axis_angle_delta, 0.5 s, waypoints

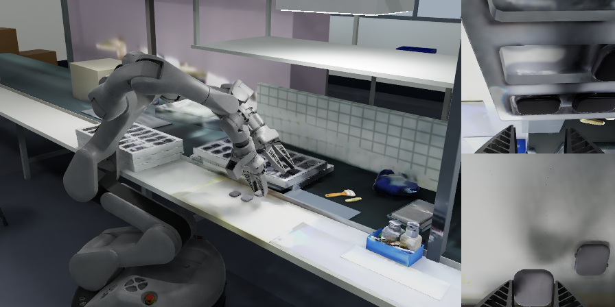R 514 -19 61, 17 41 -90, -92 40 1, 35. L 594 61 133, 71 -25 -66, 38 92 6, 44. Camera 974 -1606 810, -32 88 -34, 94 34 0

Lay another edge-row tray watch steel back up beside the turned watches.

right position: -0.5 0.3 -3.1; rotation: -0.89 -0.02 0.45 1.6; gripper: 3.0
left position: 0.0 0.0 -0.1; rotation: 0.83 -0.43 -0.34 1.7; gripper: 4.4
